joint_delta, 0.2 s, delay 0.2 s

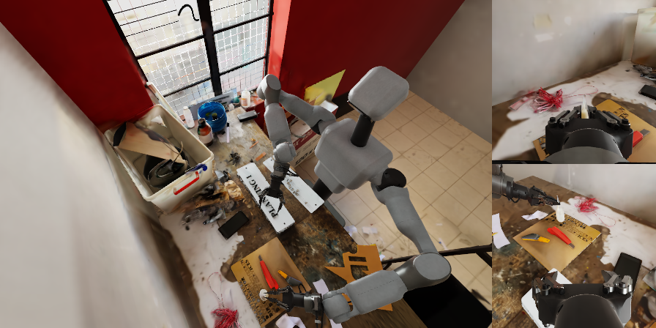R joints 65 43 -89 123 132 -28 31, 485 -4 179, 51 45 -73, 66 -75 0, 88. L joints 137 31 -85 -74 -89 2 25, 701 288 121, 71 -57 -42, -62 -78 0, 15. Camera 762 227 1193, -27 -44 -86, -85 53 0

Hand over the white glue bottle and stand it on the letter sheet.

R500500500500500500500501 L520507501510501480500485
